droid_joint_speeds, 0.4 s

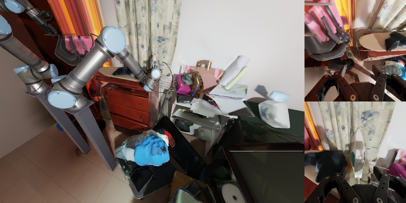R joints -127 -142 -94 24 149 -28, 636 -629 121, 88 42 -25, 43 -90 -1, 88. L joints -47 -55 -111 -86 72 40, 374 324 411, 45 -3 -89, 0 -100 4, 87. Camera -313 -1048 492, 72 34 -60, 42 -91 -1

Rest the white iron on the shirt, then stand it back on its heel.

[0.03, -0.09, 0.08, 0.18, 0.01, 0.16, 0.10, 0.00, 0.00, 0.00, 0.00, 0.00, 0.00, 0.00]
